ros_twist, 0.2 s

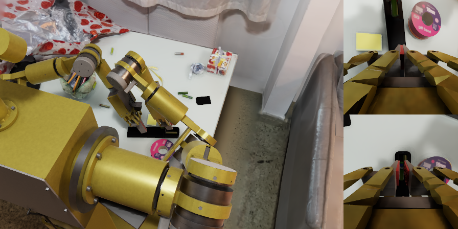R 394 -193 56, 8 -26 -96, -95 -30 0, 9. L 358 -100 34, -12 -48 -87, -95 -18 24, 0. Camera -210 -411 1032, 55 19 -82, 32 -95 0

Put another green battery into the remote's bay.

right_twist: {linear: {x: 0.010, y: -0.034, z: -0.007}, angular: {x: -0.01, y: -0.01, z: 0.01}}
right_gripper: {position: 0.000}
left_twist: {linear: {x: 0.000, y: 0.000, z: 0.000}, angular: {x: 0.00, y: 0.00, z: 0.00}}
left_gripper: {position: 0.000}
